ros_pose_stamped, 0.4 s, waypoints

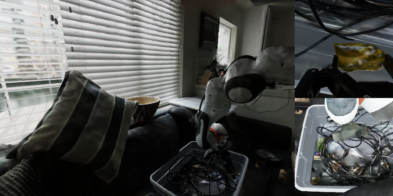R 345 -187 -225, -56 0 -83, 21 -97 -13, 74. Camera 221 693 415, 66 -72 -21, -74 -67 -3
pose: {position: {x: 0.3452, y: -0.1874, z: -0.2255}, orientation: {x: -0.949, y: -0.118, z: 0.291, w: 0.034}}
gripper: {position: 0.0742}

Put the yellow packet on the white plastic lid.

pose: {position: {x: 0.3707, y: -0.2239, z: -0.1186}, orientation: {x: -0.993, y: -0.087, z: 0.083, w: 0.011}}
gripper: {position: 0.0350}
